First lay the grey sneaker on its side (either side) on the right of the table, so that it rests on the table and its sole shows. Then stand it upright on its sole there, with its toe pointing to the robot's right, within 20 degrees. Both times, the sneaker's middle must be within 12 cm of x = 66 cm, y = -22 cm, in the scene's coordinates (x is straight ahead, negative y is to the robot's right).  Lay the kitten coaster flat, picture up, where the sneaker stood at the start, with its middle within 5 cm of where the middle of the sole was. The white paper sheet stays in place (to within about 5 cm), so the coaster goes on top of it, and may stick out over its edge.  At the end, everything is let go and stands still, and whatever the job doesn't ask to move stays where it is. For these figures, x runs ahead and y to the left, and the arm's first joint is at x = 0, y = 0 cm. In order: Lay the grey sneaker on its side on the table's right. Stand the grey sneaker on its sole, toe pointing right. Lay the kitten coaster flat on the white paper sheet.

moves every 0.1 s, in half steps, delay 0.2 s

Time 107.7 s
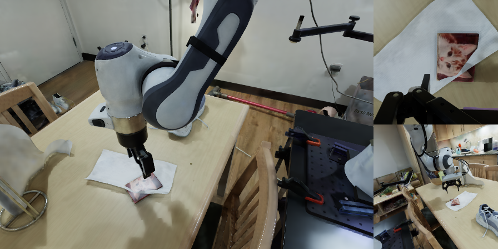C541 R467629345500600500560500420088e560491355

hold
hold
hold
hold
hold
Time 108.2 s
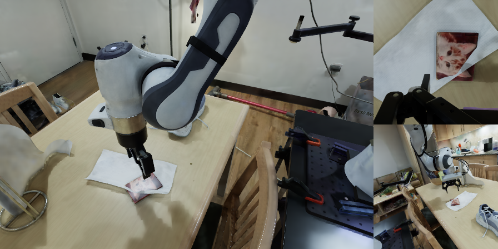C541 R467629344500600499561500420088e560491355

hold
hold
hold
hold
hold
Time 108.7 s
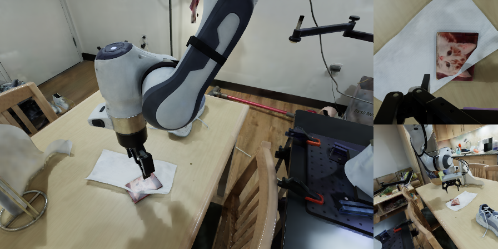C541 R467629344500600499561500420088e560491355

hold
hold
hold
hold
hold
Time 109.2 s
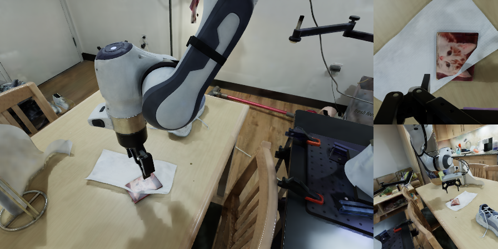C541 R467629344500600499561500420088e560491355

done
